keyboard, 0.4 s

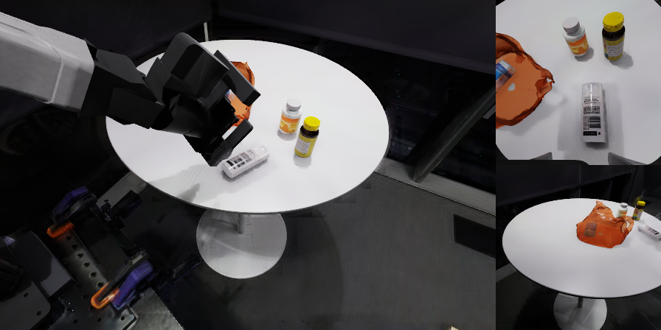R -46 354 363, 45 67 59, 62 25 -75, 66. Camera 472, 4 75 66, 100 -5 0

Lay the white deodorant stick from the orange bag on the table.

> d1 f2 w1 x1
